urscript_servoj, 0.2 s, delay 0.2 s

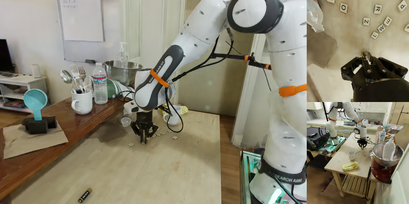R joints 15 22 -19 -129 14 150 -111, 535 -49 14, 0 0 -100, -100 -9 0, 17. Camera 209 639 517, 36 -86 -37, -92 -40 4
servoj([0.2650, 0.3760, -0.3355, -2.2601, 0.2464, 2.6180, -1.9380])
rq_move(206)

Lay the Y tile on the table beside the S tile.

servoj([0.2706, 0.3580, -0.3437, -2.2654, 0.2357, 2.6059, -1.9338])
rq_move(166)
